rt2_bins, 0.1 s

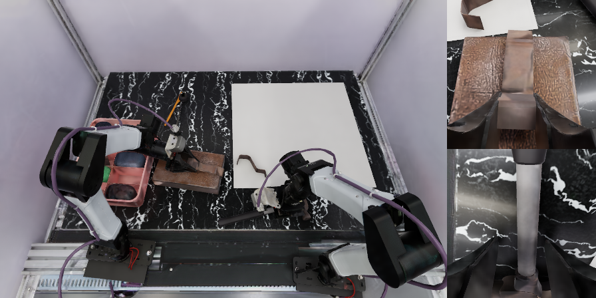R 179 -183 17, -12 32 -94, 94 33 -1, 47. L 279 121 70, -7 -95 -30, -100 7 0, 29. Camera -107 -28 852, 50 7 -86, 11 -99 -1

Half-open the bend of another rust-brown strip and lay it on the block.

0 129 129 129 128 127 128 244 128 127 129 128 128 130 131
